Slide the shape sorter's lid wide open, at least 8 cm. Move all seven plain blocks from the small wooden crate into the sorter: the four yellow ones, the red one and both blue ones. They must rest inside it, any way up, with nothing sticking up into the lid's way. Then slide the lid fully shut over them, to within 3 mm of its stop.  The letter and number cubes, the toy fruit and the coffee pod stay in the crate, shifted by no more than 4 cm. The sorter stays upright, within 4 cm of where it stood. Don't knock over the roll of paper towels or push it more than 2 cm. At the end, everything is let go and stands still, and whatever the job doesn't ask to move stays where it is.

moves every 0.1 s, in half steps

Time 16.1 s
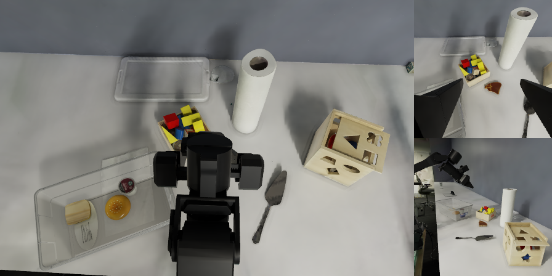C564 R498625303497564577600504500086

R516502505502504499460
R531506513502506499460
R565514523504512498460
R590516531505516497460
R617522539507522496472
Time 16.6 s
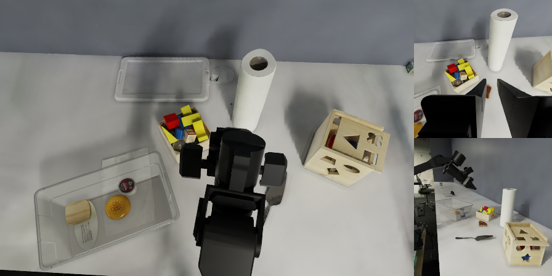C564 R513628308505561579599504490008

R627522545509526495484
R634524546509526495500
R634522546509526495500
R634524546509526495500
R634524546508526498500
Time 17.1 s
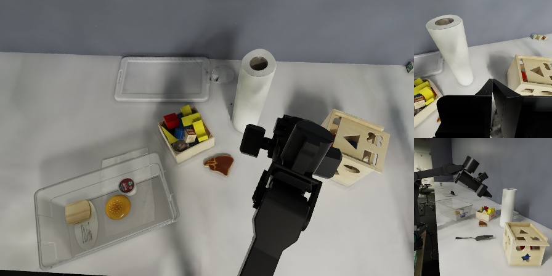C564 R547635320525555580595502469000

R634520546510526497500
R635520545510526497500
R632522547509526495500
R628522545509524495500
R621530544508522498500
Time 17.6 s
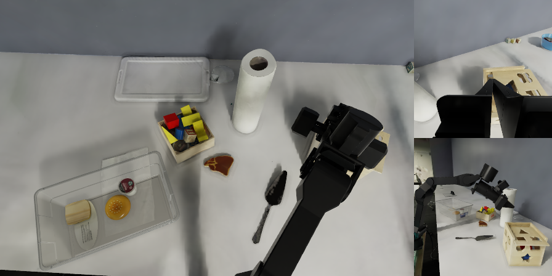C564 R580642331544549575586502449000

R609534546506520499500
R588538540504516498500
R571540533502512499500
R543534523502506499500
R523524518
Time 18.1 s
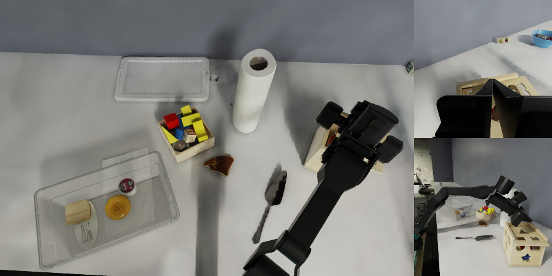C564 R598652340552547571580503440000

R507514510
R504504503
hold
hold
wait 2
R492512497496500505500
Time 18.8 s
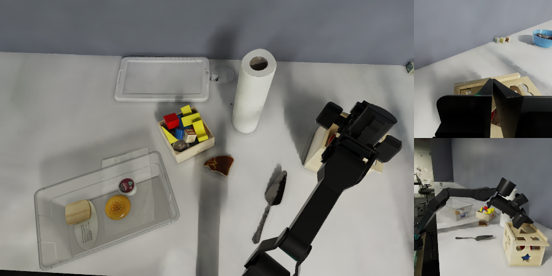C564 R599654340552547572580503440000

R488528495490500507500
R487542496488498511500
R489548497486498512500
R495542498488500508500
R496534502492500506500
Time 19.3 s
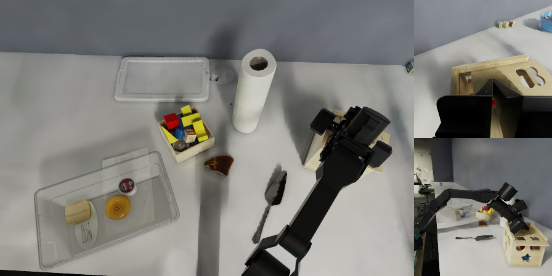C564 R596663339547558567580503440000

R501516502
R501506502
R509506495500502500500
R520508490
R535508484501506497500
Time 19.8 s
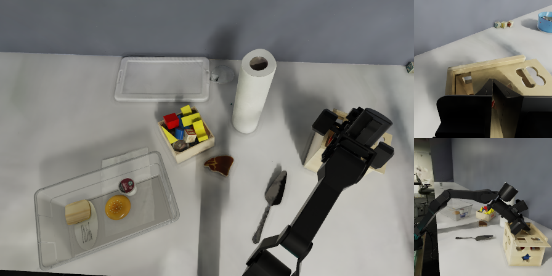C564 R598663338548557566579503439000

R549504477504508495500
R558506473504512495500
R563506470504512495500
R553504475504510495500
R545506479505508497500
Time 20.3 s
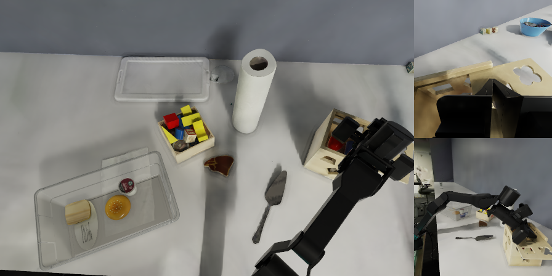C564 R612663332557551564574503432000

R533508485504506498500
R523510488
R509510495
R503508501
R500498500500500500500
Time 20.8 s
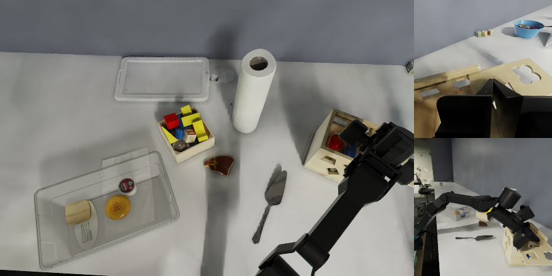C564 R616663330559550564572503431000

R501484497503502496500
R491472505504500495500
R485462505508500494500
R483462506507500492500
R487474505504500495500
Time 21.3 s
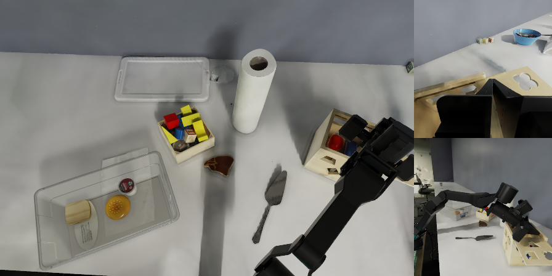C564 R614656331561545566572503431000

R493490504
hold
hold
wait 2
R484490495500498500540
R472482490497496499540
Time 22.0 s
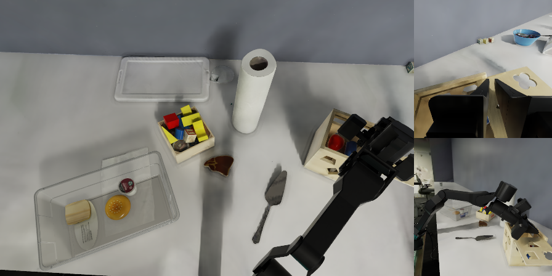C564 R612655330561545566572503431019

R434484493493486499536
R402490501488476499514
R370504510483468502500
R359506514479464502500
R353512515479462502500
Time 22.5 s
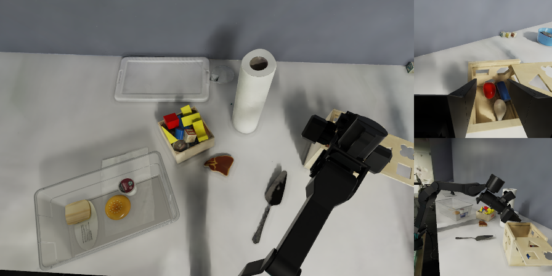C564 R587653331546552572585497447044

R351510516479460502500
R354512514479462502500
R352510513479462502500
R353512512480462501500
R352512513481462503500
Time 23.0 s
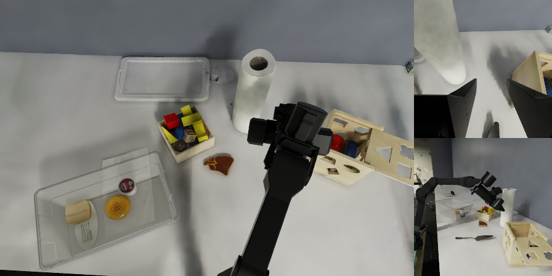C564 R546655335518567572598492483044

R354514514480462501500
R351514516480462501500
R353514512479462502500
R353514512479462504500
R359520514481462503500
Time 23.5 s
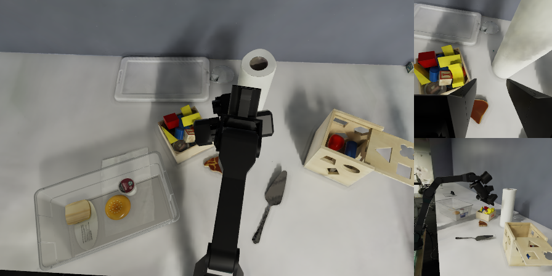C564 R508658338493579562598495517044

R368530518480466501500
R408546522482476500500
R443560525482486500500
R475554522488494499500
R490538516493498499500
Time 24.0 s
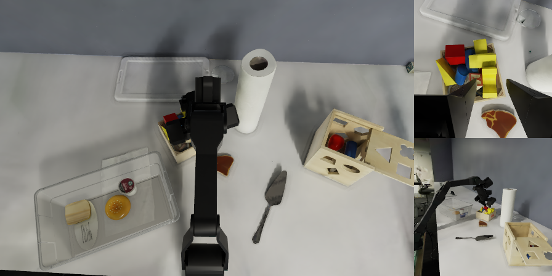C564 R491669343484586549594499533044

R497518508
R502508504
hold
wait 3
R496512506
R491524513498496501500
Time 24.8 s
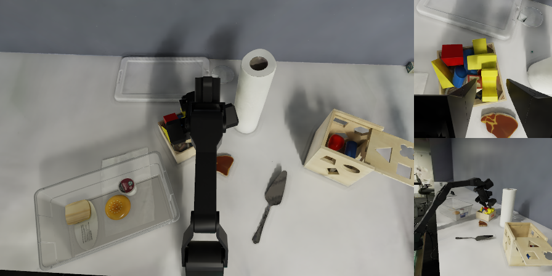C564 R490672345484586548594499533044

R494534519
R492536520
R496530518497500499500
R497526515
R499514507
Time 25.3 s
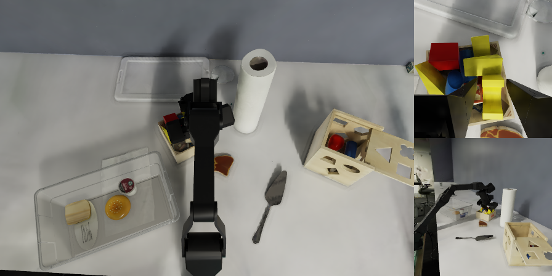C564 R489680349483587546594499535044

R499506503
hold
hold
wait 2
R500500500500500500460
R500500500500500500460
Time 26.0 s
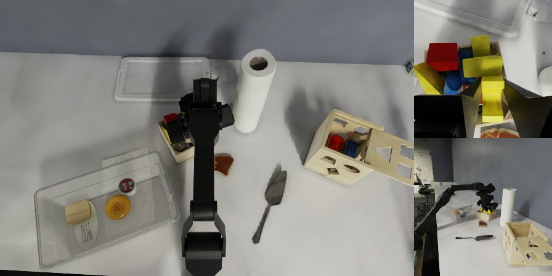C564 R489680349483587546594499535028

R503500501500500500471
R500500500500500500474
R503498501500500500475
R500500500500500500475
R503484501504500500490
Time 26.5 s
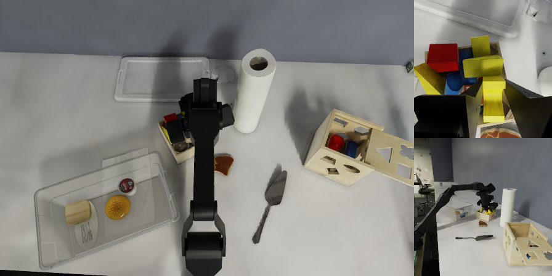C564 R489680349483587546594499535026

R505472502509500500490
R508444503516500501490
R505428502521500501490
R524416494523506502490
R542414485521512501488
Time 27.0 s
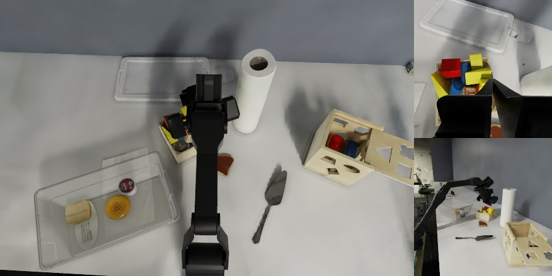C564 R493664349485579559595494532000

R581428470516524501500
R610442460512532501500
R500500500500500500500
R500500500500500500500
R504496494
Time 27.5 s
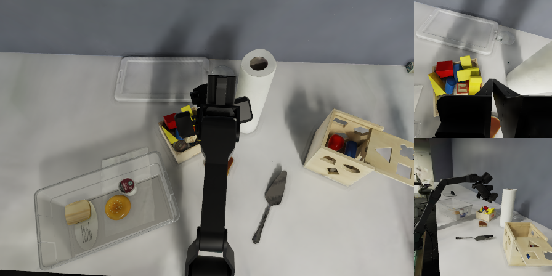C564 R502657345490576564597494523000

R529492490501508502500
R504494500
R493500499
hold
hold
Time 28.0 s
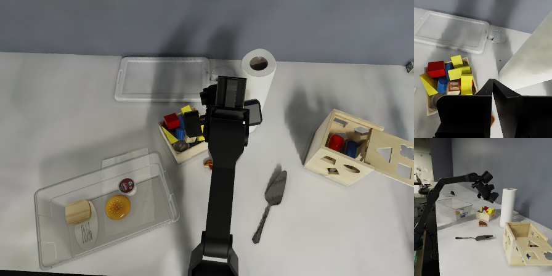C564 R505656345493575565598493519000

hold
hold
R489500497496496506540
R482500491493492513540
R468514485486486521536
R460528482481484528515
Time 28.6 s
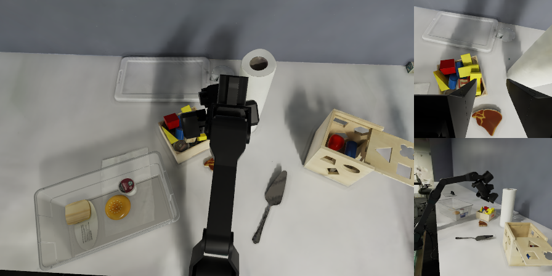C564 R500657343480578560597505526044

R460550496479488524500
R464566509480492517500
R479558515486496507500
R489538514493498504500
R499518507
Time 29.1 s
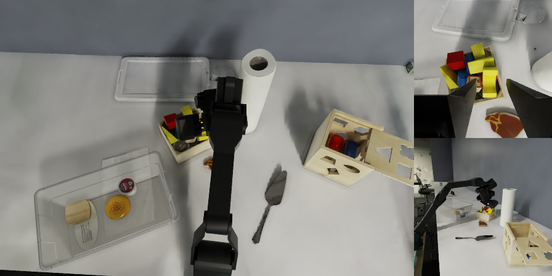C564 R494668344469582549594518529044

R498506501
hold
hold
hold
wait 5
R497512511500500496500
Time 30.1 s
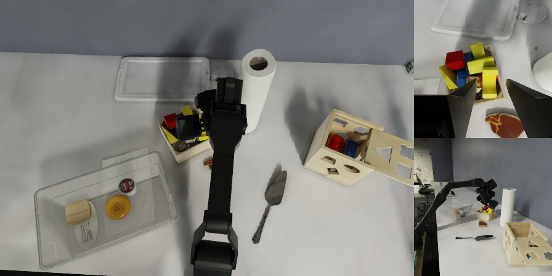C564 R494669344469582549594519529044

R492526520500498491500
R488534524501498493500
R486536525
R490534521
R490528516
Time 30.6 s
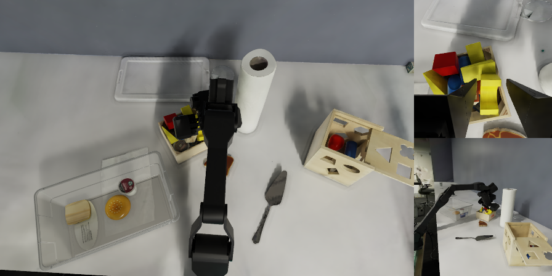C564 R491677349472583549594515530044

R495514507
R497504504
hold
hold
hold
hold
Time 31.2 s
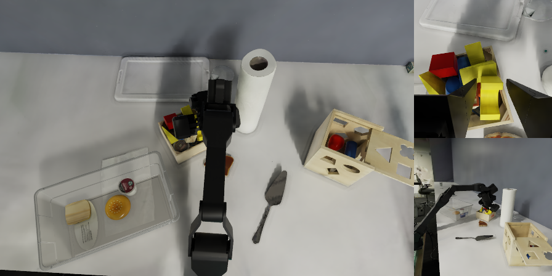C564 R491679350472583549594515530044

R500502500499500498460
R500500500499500498460
R500502500499500498470
R501500502500500500474
R498502501500500500474
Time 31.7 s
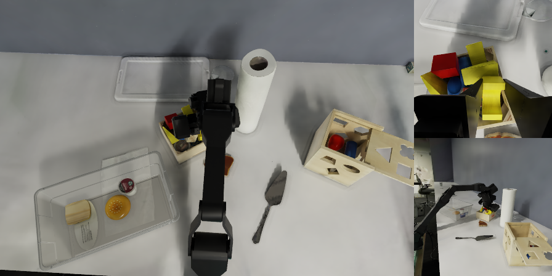C564 R491678350472583548594515530026

R500500500500500500474
hold
hold
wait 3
R504488498502498499490
R512472496506500499490
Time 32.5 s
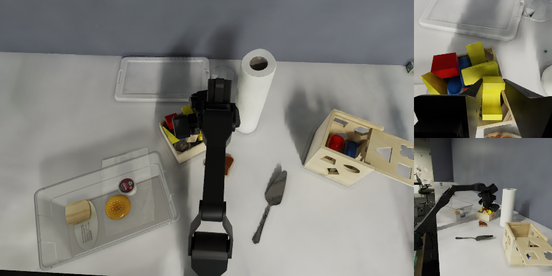C564 R491678350472583549594514530026

R517450494512500501490
R516432492516500501490
R527420491520504499490
R537418490520510499490
R577432483517524498490
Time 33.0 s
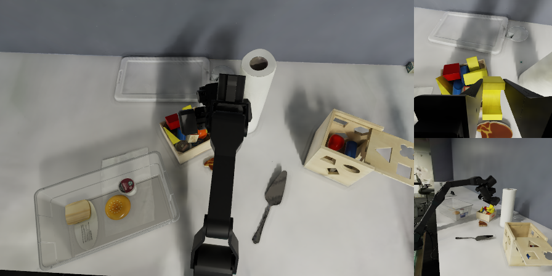C564 R499661348475576561596509527026

R605446478513536498490
R625460472508542498490
R627460471510542497490
R628464468510542497490
R630466469510544497490
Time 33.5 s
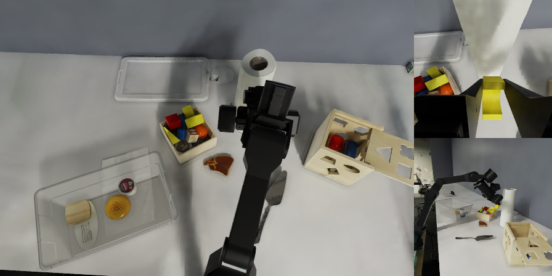C564 R530651342502571571600506492026

R630472469510544497490
R630470469510544497490
R622476471508542498490
R614478473508538498490
R593486480508530498490
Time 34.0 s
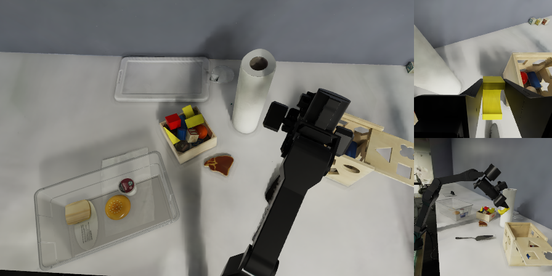C564 R559646335527566570592505460026

R575490484505524497490
R553492489504518498490
R538494492504514498490
R518496495502506499490
R504498498
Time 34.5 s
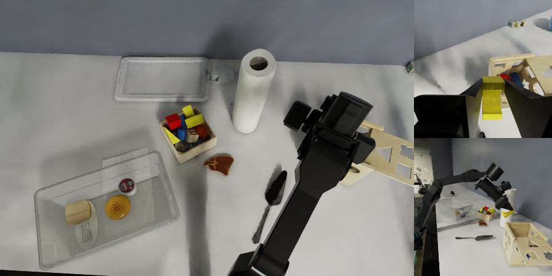C564 R572645332539563567585504447026

R498498501
hold
R500494500
hold
hold
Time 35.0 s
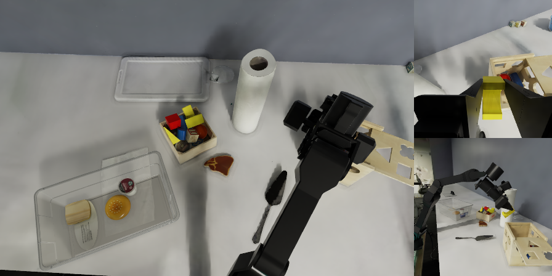C564 R572645333538563567585505447026

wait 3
R516500501504500498490
R532498502508502498490
R565502500513504495490
R591498498517504494490
R598518504516504496490
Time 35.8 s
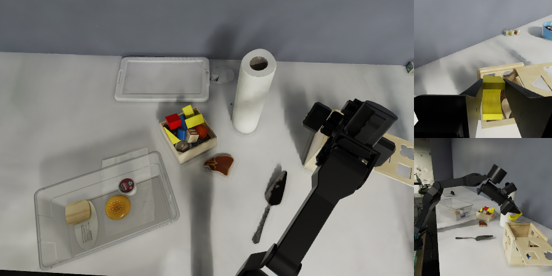C564 R587645333542555572584507446026

R592536509513504498490
R562558520504502503490
R537576524495500507490
R520570521492500506490
R514562520493500504490
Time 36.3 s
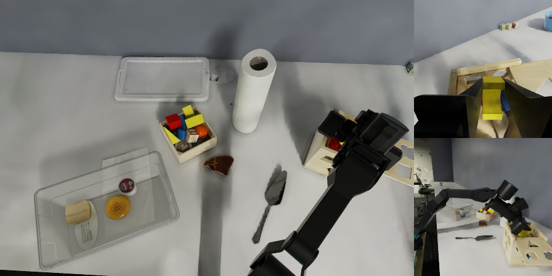C564 R599661337541556572583510445026

R511542512
R506530508497500504490
R504514500
R500504500
hold
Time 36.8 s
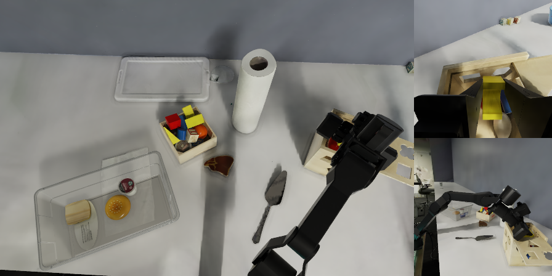C564 R600665339540558571583510445026

hold
R498504501
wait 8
R500500500500500500528
R500500500500500500528
R498486496501500497527
R495464494504500495506
R472442490507496492500
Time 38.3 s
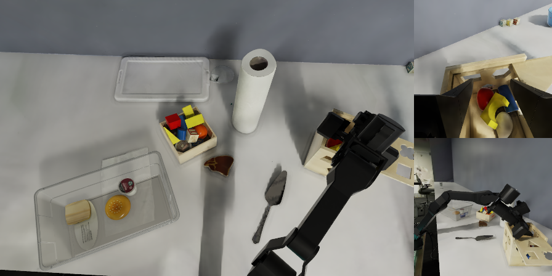C564 R599662338541557572583510445054

R452424489509492491500
R411448496501480493500
R378476504494470496500
R359500509488464499500
R353504510487462497500
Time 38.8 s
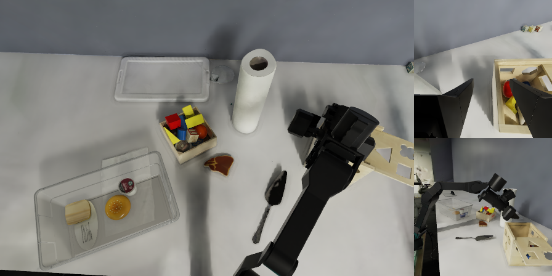C564 R572654338527557577593506463054

R350504509487462497500
R350506509487464497500
R352506508488464499500
R353506508488462499500
R352506508488462499500
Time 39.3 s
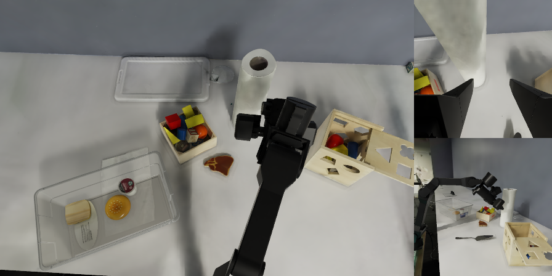C564 R535655340502566575600504494054

R350508509488462499500
R350510509488462499500
R352508508488464499500
R352510508486464498500
R352512508486464498500
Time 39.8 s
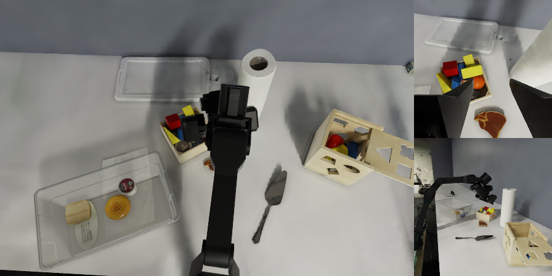C564 R501658342481573566597505522054

R359516509488464499500
R367524512488466499500
R403538521491476500500
R435550526493486499500
R469544523495496498500
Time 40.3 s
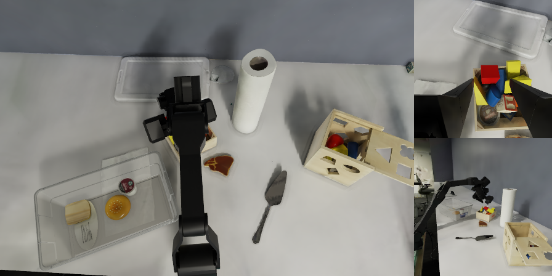C564 R472668346468580551589508544054

R482532518
R493514508
hold
hold
hold
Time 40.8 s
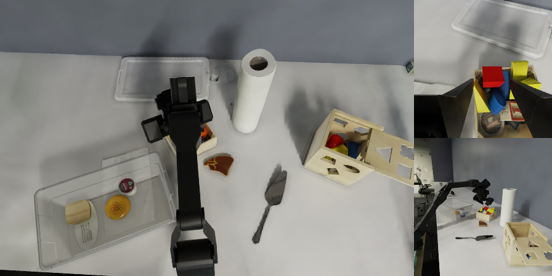C564 R471671347468580550589508544054

R501496502
hold
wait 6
R499512507499494503500
R502522517499490503500
R498532521500492500500
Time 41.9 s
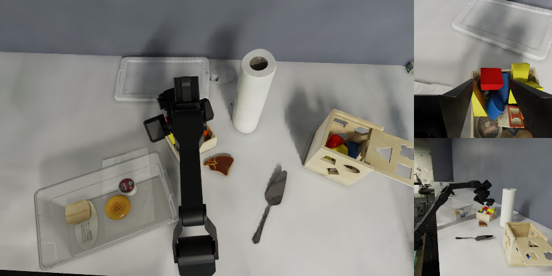C564 R471674349465580549588509548054

R492536524
R488528520
R490526516
R495514507
R497504504
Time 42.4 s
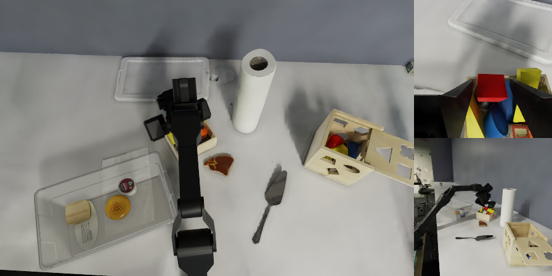C564 R469679353465580549587508548054

hold
hold
hold
hold
R502502499500498500460
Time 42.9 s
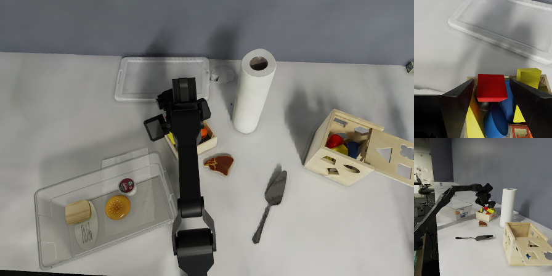C564 R469679353465580549587508548046

R497502499500498500460
R500504500498500501461
R503502501500500500466
R501498502500500500466
R497502499500500500466
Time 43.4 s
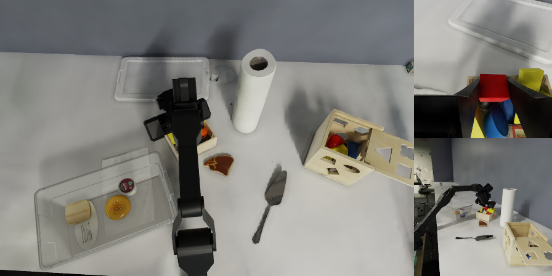C564 R469679353465580549587508549034

hold
R502486495
R508472489503500501490
R506442486510498502490
R508424485515500503490
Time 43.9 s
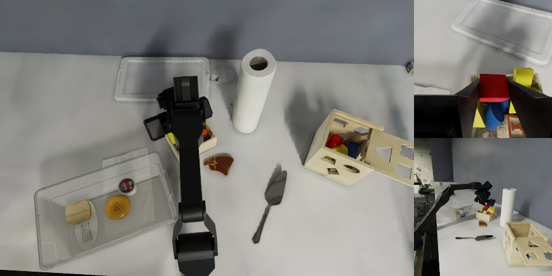C564 R470672351464578552587507549034

R527418486520506503490
R547428487518514504490
R592450482512526501490
R621468478508536498490
R640482476504542498490
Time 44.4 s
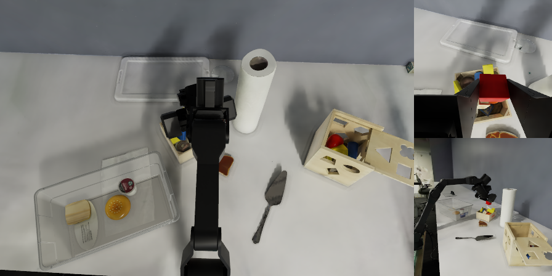C564 R490659347476571566595503532034

R642484475504542498490
R640484471504540500490
R643484472505542497490
R641484473505542497490
R639486474504542498490
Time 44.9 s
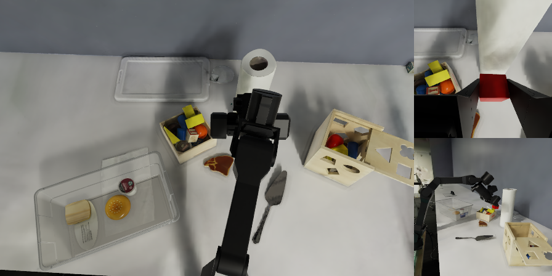C564 R526655341503569572600500496034

R641486473504542500490
R643486472506542499490
R637490473504540498490
R631490476504540498490
R604490480504532498490
